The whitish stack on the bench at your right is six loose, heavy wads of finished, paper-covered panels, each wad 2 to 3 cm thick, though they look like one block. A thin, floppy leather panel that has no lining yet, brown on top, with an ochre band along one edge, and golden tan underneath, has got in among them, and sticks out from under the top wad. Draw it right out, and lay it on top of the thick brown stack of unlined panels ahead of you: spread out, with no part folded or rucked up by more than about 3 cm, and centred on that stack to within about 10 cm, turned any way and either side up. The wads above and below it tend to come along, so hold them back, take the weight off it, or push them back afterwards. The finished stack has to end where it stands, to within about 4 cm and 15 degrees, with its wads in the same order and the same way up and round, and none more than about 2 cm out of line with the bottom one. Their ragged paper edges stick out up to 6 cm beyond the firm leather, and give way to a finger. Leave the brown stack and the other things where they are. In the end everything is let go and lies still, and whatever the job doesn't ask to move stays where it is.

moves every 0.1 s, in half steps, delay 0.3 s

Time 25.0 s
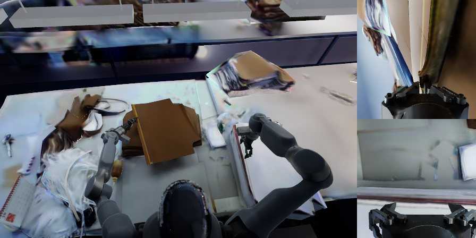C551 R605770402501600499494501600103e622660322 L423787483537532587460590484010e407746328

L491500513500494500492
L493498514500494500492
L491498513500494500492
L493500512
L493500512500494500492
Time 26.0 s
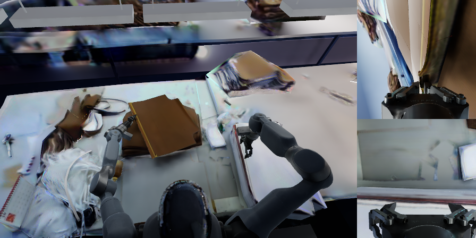C551 R604770402501600500494500600103e622660322 L420788488528533590461590480010e411745332

hold
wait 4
L500500500500500500519
L500500500500500500519
L500500500500500500516
L500502500500500500505
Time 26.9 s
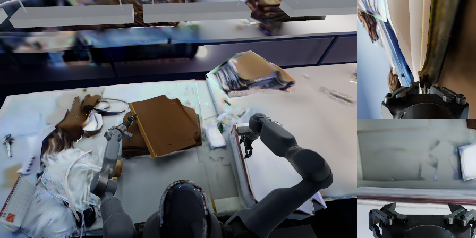C551 R604770402501600500494500600103e622660322 L420787489528532590461590480011e411745332

hold
hold
hold
L487492483
L472484465
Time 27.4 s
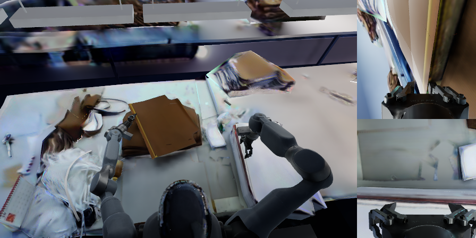C551 R604770402501600500494500600103e622660322 L419788489528532590461590480027e410745331

L466478456
L476476457
L482468465500502500512
L482464469500502500512
L487454475502502500540
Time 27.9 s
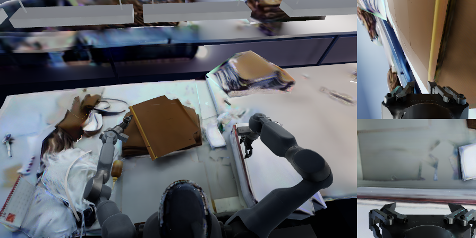C551 R604770402501600500494500600103e622660322 L413785482527532591461590479027e404747325

L491454476500500500535
L495448482500500500540
L495442486500502500539
L498466492500502500528
L500486498502500500514
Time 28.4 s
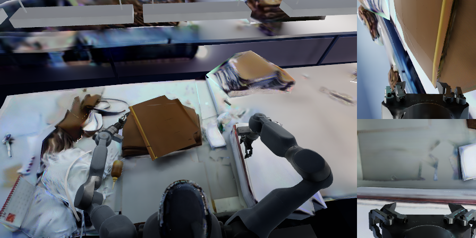C551 R604770402501600500494500600103e622660322 L408773475527533591462590479075e396747317

L504502498
L504504498
hold
hold
hold
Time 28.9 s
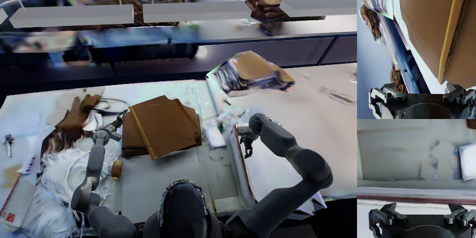C551 R604770402501600500494500600103e622660322 L408769474527532591462590480103e394746315

hold
hold
hold
hold
hold
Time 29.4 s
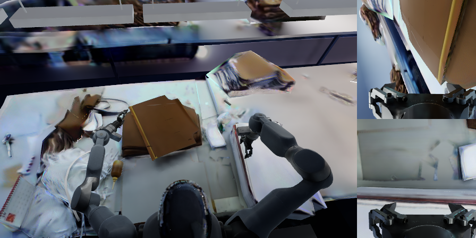C551 R604770402501600500494500600103e622660322 L408769474527532591462590480103e394746315

hold
hold
hold
hold
hold
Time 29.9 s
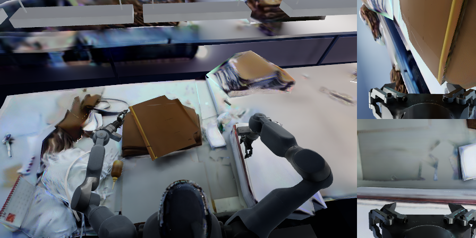C551 R604770402501600500494500600103e622660322 L408769474527532591462590480103e394746315

hold
hold
hold
hold
hold
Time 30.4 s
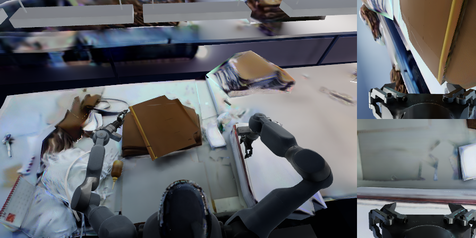C551 R604770402501600500494500600103e622660322 L408769474527532591462590480103e394746315

done
